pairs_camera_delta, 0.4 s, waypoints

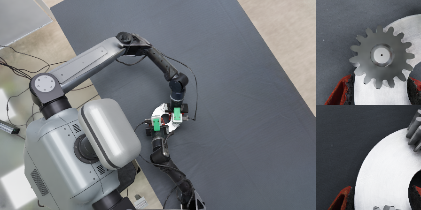R -7 77 1190, -7 -63 77, 99 -11 0, 44. L 86 63 1192, -2 69 72, -100 0 -2, 44. Camera 1231, 0 -11 -99

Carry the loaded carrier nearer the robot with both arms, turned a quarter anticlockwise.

R: position x=+2 y=+28 z=-2 rotation rx=-0.8 ry=-1.3 rz=-8.4 grip=-44 | L: position x=-1 y=+13 z=-1 rotation rx=-0.2 ry=-0.5 rz=-8.5 grip=-44
